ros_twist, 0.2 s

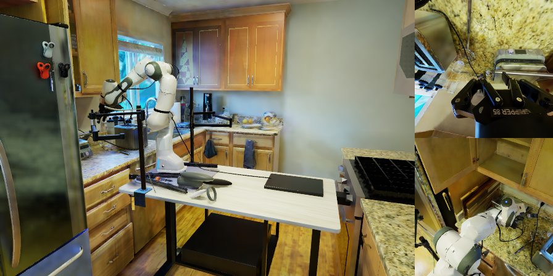R 564 -39 286, 46 -14 -88, 7 99 -12, 45. Camera -934 1558 578, 36 -91 -20, -93 -37 0

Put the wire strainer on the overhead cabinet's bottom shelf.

twist: {linear: {x: -0.068, y: -0.147, z: -0.227}, angular: {x: 0.20, y: -0.11, z: -0.25}}
gripper: {position: 0.046}
